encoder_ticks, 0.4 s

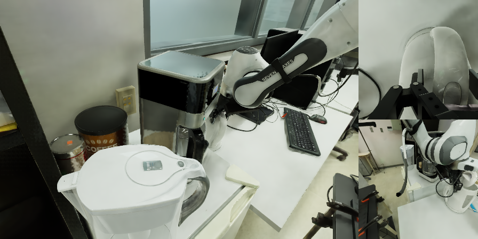R joints -10 39 -5 -103 -9 153 31, 683 -181 185, 17 -14 -98, 58 81 -2, 59. Camera 430 525 650, 46 -70 -55, -80 -59 7
1935,2489,1996,879,1945,3788,2405,59

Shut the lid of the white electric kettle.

1938,2481,1995,876,1945,3777,2406,60
